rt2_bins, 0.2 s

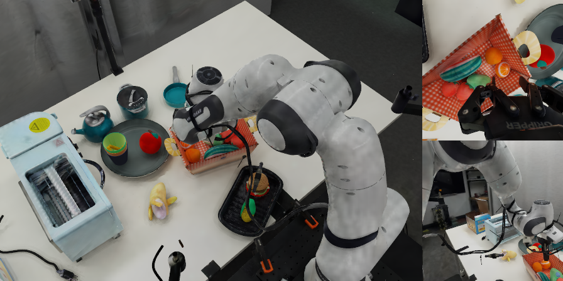R 624 -10 116, 24 4 -97, 79 58 22, 61. Camera -29 460 1233, 43 -37 -83, -66 -75 0

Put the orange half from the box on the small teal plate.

0 135 130 106 128 128 122 78
